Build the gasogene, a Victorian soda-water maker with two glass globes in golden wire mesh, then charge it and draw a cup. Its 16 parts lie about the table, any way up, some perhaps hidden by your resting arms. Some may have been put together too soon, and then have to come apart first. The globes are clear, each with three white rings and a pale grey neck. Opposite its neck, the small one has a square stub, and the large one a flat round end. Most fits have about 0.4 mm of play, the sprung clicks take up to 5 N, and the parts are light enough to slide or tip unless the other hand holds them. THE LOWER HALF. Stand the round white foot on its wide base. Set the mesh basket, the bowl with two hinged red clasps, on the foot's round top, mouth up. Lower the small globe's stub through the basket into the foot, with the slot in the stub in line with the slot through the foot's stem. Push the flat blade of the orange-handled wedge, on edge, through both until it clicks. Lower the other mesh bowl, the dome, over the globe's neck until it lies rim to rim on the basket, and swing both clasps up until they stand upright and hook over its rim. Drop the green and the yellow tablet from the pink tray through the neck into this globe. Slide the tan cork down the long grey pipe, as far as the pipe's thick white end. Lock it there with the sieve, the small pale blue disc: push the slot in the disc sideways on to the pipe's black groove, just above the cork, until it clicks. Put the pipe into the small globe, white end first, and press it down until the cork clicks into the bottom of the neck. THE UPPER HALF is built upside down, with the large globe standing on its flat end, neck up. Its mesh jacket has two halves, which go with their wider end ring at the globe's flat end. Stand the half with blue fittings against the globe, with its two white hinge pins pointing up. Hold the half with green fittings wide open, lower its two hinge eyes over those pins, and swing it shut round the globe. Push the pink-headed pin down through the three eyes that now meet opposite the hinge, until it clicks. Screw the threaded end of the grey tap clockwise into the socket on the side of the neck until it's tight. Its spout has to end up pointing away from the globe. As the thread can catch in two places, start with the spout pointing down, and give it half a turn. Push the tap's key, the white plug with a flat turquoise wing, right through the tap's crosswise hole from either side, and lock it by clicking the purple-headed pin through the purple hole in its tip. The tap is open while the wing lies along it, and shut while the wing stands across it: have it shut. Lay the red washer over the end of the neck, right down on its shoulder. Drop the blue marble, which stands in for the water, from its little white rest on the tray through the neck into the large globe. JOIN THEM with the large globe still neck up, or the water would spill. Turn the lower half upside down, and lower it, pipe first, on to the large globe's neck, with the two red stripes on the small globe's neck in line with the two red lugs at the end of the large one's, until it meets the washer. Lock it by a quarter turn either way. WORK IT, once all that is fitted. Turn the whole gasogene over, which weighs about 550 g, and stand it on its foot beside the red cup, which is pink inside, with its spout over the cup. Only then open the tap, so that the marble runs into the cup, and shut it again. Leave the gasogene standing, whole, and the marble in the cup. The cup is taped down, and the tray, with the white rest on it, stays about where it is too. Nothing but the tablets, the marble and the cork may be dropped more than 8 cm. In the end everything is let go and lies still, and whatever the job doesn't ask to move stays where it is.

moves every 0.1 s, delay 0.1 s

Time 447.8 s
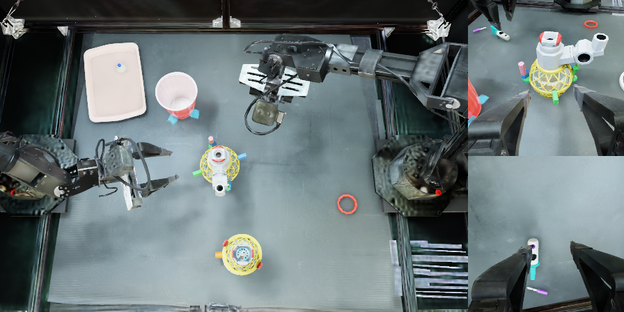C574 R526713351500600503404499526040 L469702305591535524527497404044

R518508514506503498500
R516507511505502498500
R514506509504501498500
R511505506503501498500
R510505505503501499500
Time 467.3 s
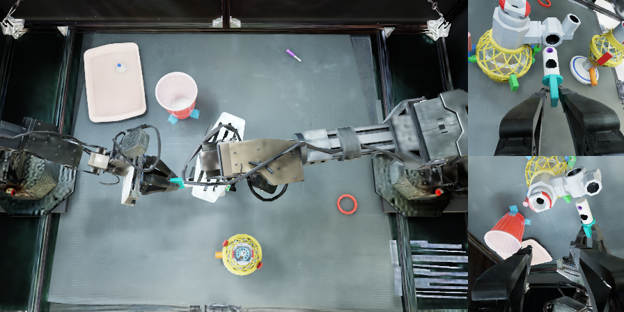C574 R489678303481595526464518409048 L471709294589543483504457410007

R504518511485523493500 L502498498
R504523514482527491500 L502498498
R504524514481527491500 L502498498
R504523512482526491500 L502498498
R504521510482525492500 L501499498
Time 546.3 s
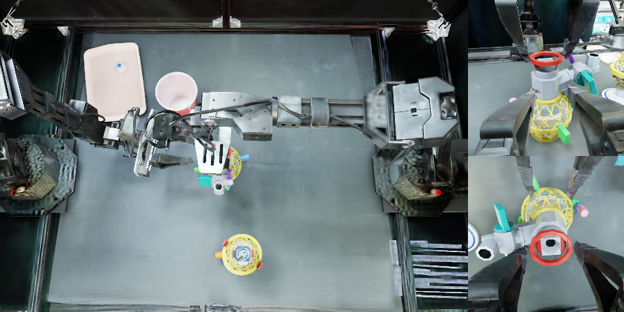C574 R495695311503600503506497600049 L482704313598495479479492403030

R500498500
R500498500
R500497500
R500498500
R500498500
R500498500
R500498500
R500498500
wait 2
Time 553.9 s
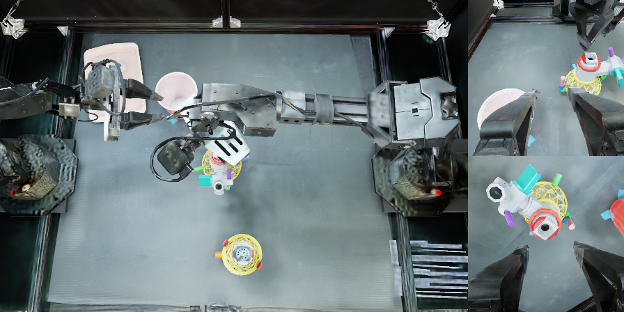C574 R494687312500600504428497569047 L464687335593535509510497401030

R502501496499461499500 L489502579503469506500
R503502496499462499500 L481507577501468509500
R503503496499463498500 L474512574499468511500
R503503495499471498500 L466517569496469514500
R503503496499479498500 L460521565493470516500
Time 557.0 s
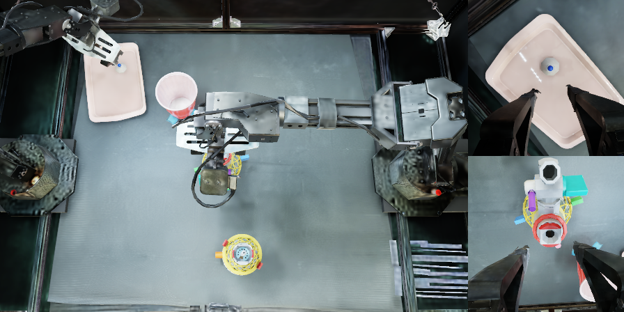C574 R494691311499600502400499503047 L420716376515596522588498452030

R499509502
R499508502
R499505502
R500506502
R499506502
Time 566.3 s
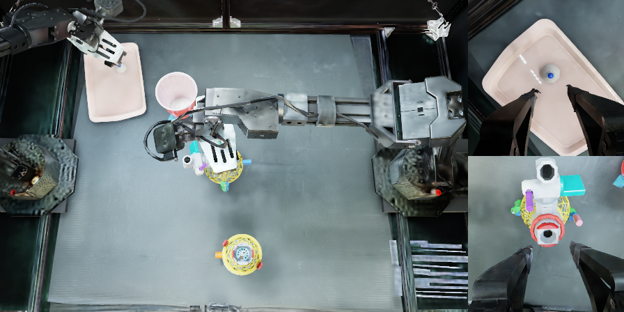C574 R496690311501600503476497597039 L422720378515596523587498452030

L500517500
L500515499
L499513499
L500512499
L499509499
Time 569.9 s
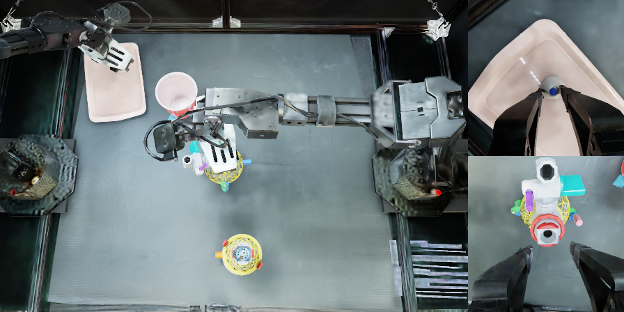C574 R496690311501600503476497597039 L422730379515596522588497452017

L500500500500500500509
hold
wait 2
L500500500499503501500
L500499500497505502500
L500498501494509505500
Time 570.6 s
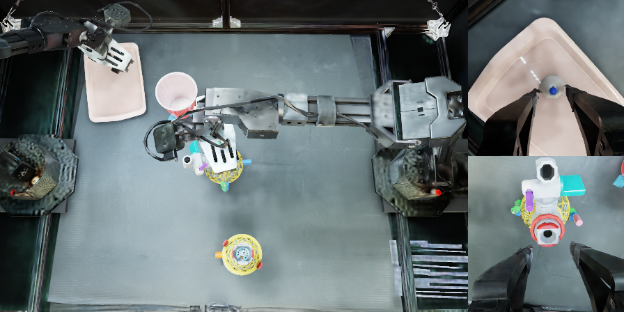C574 R496690311501600503476497597039 L422730378514597520586498449026

L501497504493512506500
L502497504492514507500
L502498504491515508500
L502498504492514507500
L502499503493512506500
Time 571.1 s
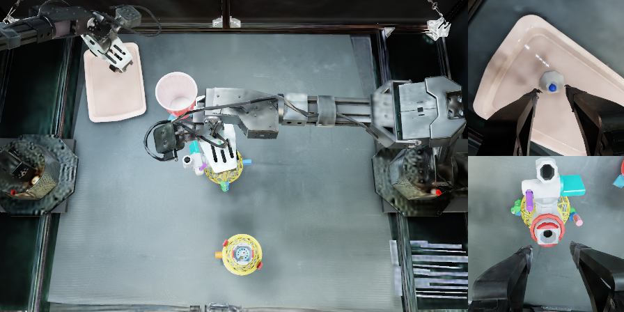C574 R496690311501600503476497597039 L421730379506600505573499432026

L502499503495509504500
L503499503496507503500
L503498503498504502500
L504498504
L505498504
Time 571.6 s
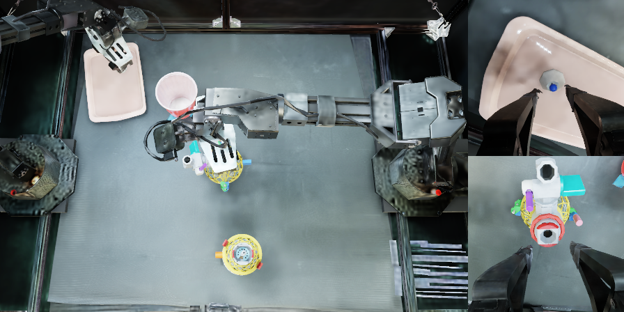C574 R496690311501600503476497597039 L421730379501600498567498426026

L504498503
L504498503
L504498502
L502499501
hold
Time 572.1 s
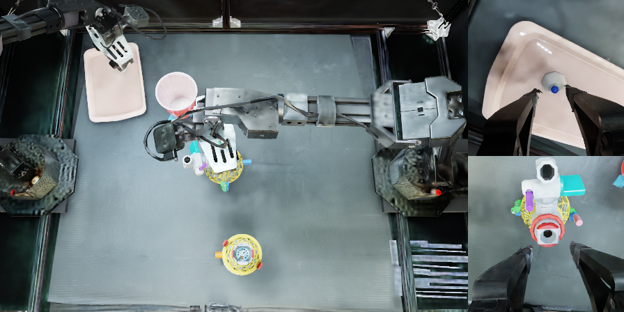C574 R496690311501600503476497597039 L421729380501600499567498426026

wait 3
L501499500
L501499499
hold
hold
L500500500500500500481
L500500500500500500481
L500500500500500500491
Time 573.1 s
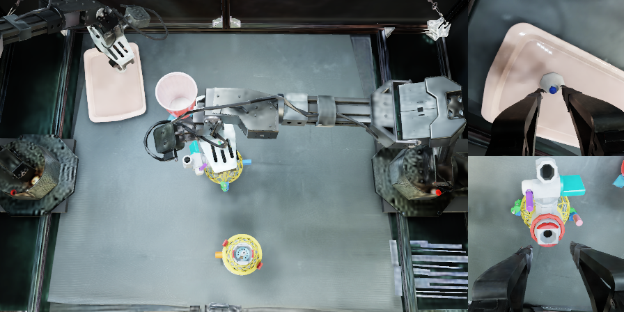C574 R496690311501600503476497597039 L422729380501600499566498425012

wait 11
L500497500
L500494500
L500482500
L501471501
L501467502
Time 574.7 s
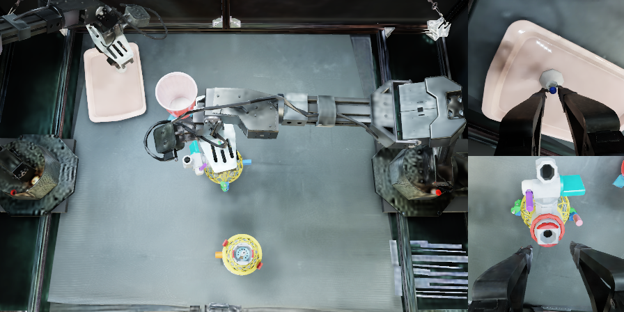C574 R496690311501600503476497597039 L421725379501600497566498425007

L501470502
L501480502
L501488501
L501494501
L501495501
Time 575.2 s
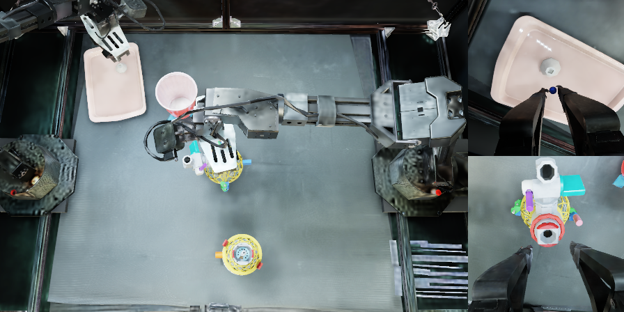C574 R496690311501600503476497597039 L421719379500600497566498425007

L501495501
L501495501
L501496501
L501498501
hold
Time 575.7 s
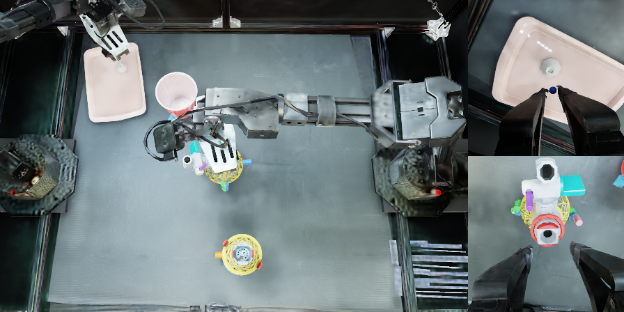C574 R496690311501600503476497597039 L422718380501600498566498425007

hold
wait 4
R505501496498501499520
R509501492495502498520
R519501483490505497512 L505495495
R528502477487508495500 L510491490
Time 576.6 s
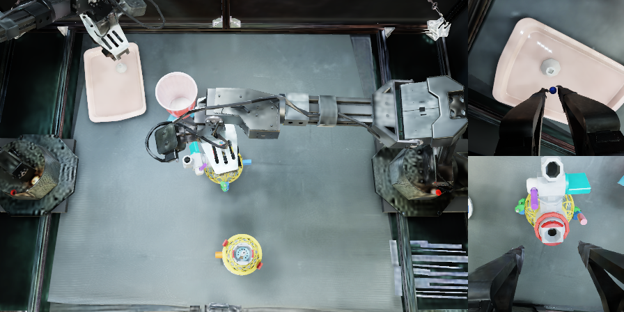C574 R497690309502600500477501597058 L422718380501600499566498425007

R533502472484510494500 L521482478500502500500
R534503470482511493500 L529476469500503500500
R535503466480512491500 L536473462500504500500
R536503463479513490500 L538473461500504500500
R536502459476516488500 L536476461499503500500
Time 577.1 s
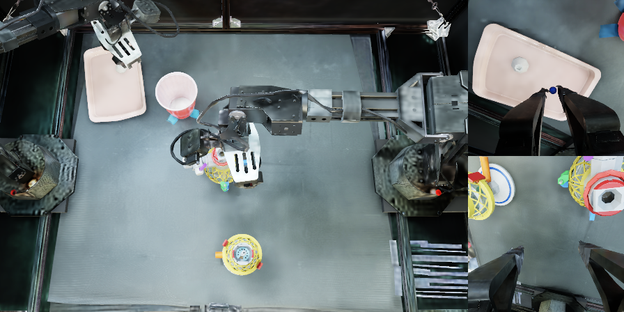C574 R513691295511595471496529595059 L435707367501600499562498422007

R537502456474519486500 L534478463499503500500
R533500457473521484500 L534481464
R530499457472521482500 L534482465500503500500
R524497461473521482500 L535483463500503501500
R519495464474522481500 L536485462499503501500
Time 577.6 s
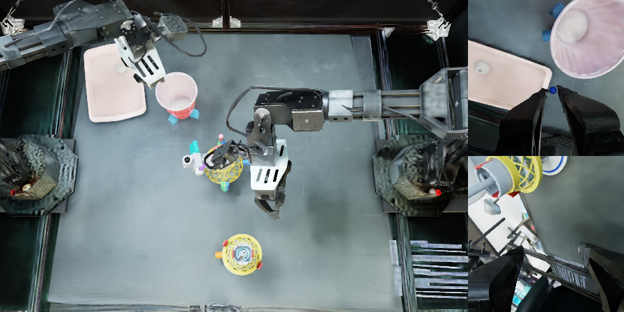C574 R527691278517573434533559574059 L451697351502600499559497419007

R513494468475522481500 L540487458499503501500
R509494472475523480500 L543489455499504502500
R504494477475523479500 L546490452499504502500
R500494481476523479500 L547491450499504502500
R495496487476523478500 L547494451499504501500
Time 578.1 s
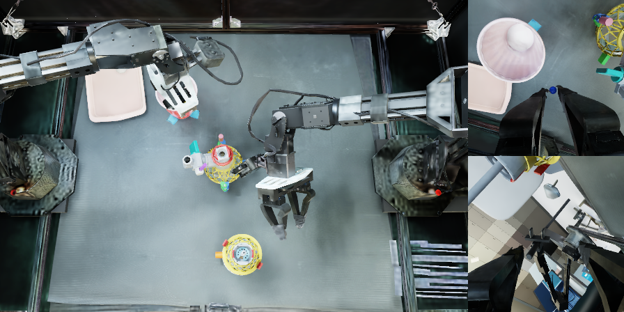C574 R531688266506541409570564533059 L471690331502600498553497416007

R491499490477523477500 L546497452499504502500
R485506495478523476500 L543501456500504502500
R482511499479523475500 L539503460500503502500
R478517504479523474500 L530505470
R475522508479523474500 L522505479500501501500
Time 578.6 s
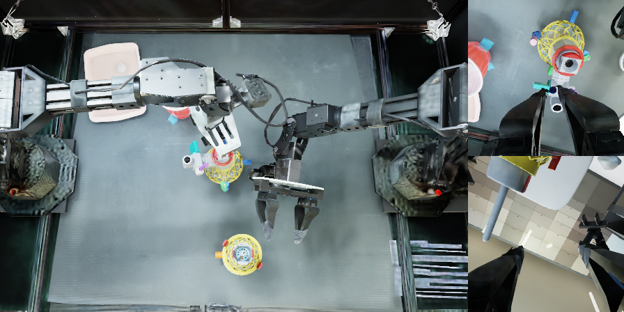C574 R525688264483513402591540489059 L489688312502600497548496412007

R483518507486515482500 L511505491
R493512504493507491500 L505505498
R489518506491510488500 L502505502
R480527510487515481500 L501505502
R481528510487515481500 L501505502
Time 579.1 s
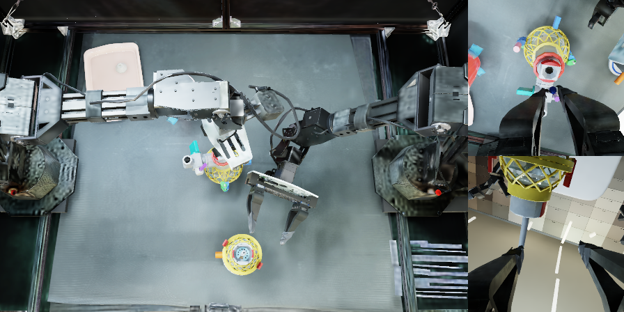C574 R518692266468503405593521469059 L492688310502600497547496412007

R485524509490512484500 L500505502
R493517505494506490500 L500503502
R499512502496503494500 L500503501
R502509500497501496500
R503508500498501496500
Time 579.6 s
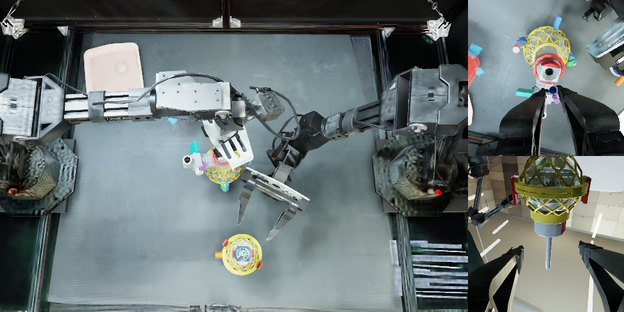C574 R513697268457499410590506457059 L492689310501600497547497412007

R503508500498500496500
R503508500498500496500
R503506500498500497500
R502503500
R501502500
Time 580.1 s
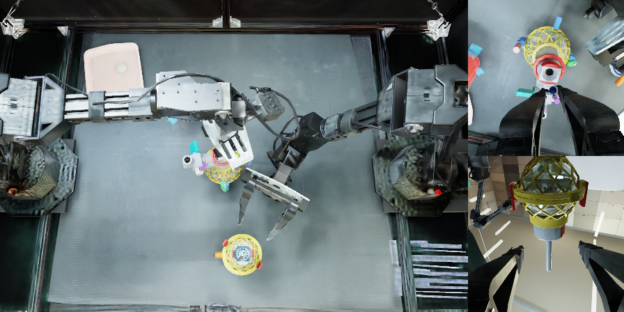C574 R513699268456499410590502456059 L492689310501600497547497412007

hold
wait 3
L500505501
L500510501
L500508501
L499509501
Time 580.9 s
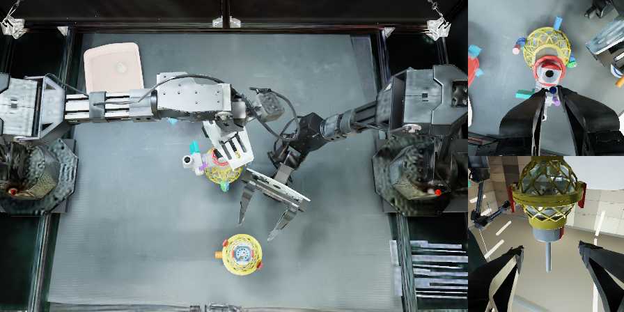C574 R513699268456499410590502456059 L492691310501600497548497412007

L499509502
L499509502
L500509502
L500507502
L499507502
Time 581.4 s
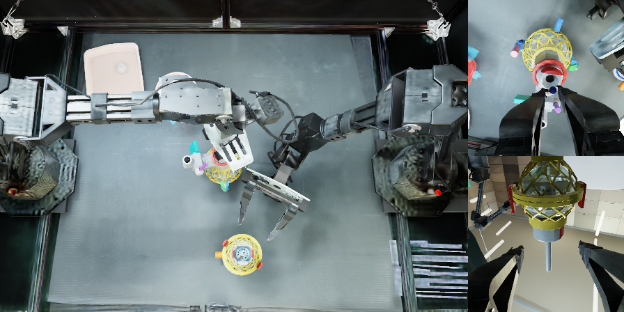C574 R513699268456499410590501456059 L492694310501600497548497412007

L499507502
L499505502
L499503502
L499501502500500500519
L499501502500500500519
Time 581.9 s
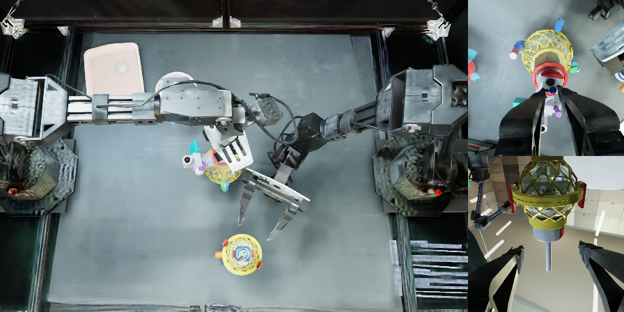C574 R513699268456499410590501456059 L492695310501600497548497412014

L499501502500500500511
L499501502
L500500502
L500499502
hold
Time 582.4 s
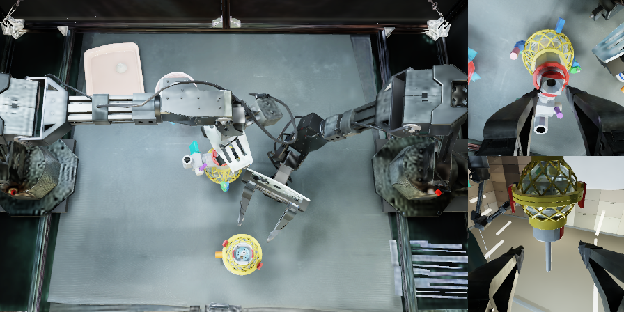C574 R513699268456499410590501456059 L492696310501600497548497412025

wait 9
L500494500
L500490500
L501478500500500498500
L503469500500500495500
L504466497500500484500
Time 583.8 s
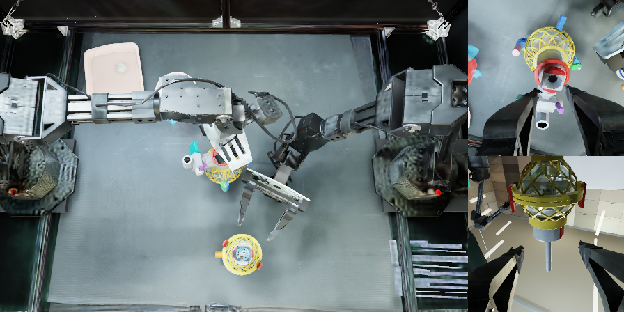C574 R513699268456499410590501456059 L491692310500600497548497412025

L504466494500501475500
L502472485498504466515
L500480477497506461515
L496485464496509459509
L492488455495511459500
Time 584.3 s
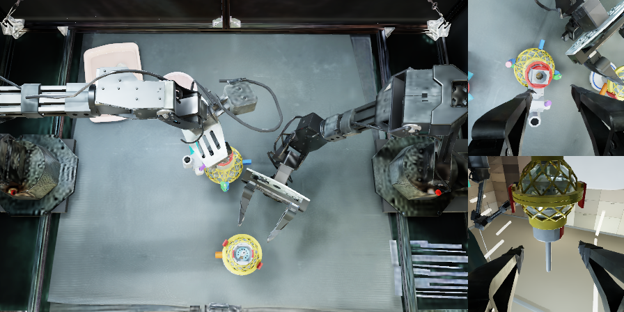C574 R513699268456499410590501456059 L492682305548587495537474411040

L484492451495512459500
L479494451496512459500
L471501465501507462500
L472506475501505469500
L480507484502504479500
